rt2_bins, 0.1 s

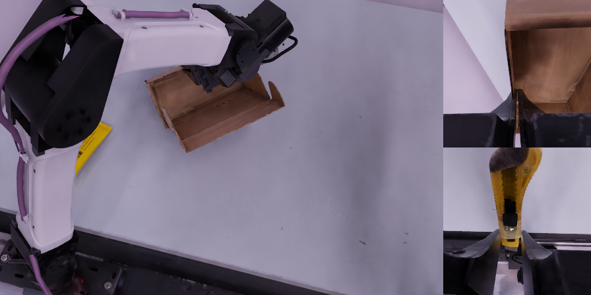R 277 -236 255, 32 0 -95, 1 -100 0, 25. L 399 198 106, 57 46 -68, -47 -50 -73, 2. Camera -112 3 723, 49 13 -86, 25 -97 0

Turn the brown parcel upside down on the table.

0 128 128 128 128 128 128 255 123 120 126 119 135 135 255
